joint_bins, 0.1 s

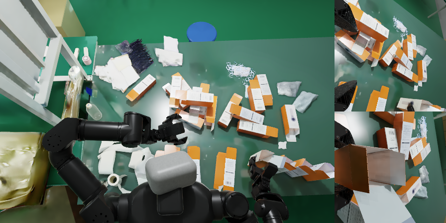R joints 80 -28 -41 -139 -66 9 -25, 212 -532 151, 67 -40 -62, -50 -86 1, 59. L joints -119 40 -102 -135 107 36 23, 358 -92 369, 36 -66 -65, -93 -23 -28, 92. Camera 21 3 1362, 40 -1 -92, -4 -100 -1

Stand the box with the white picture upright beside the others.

125 127 131 132 130 127 129 50 128 128 128 128 128 128 128 255
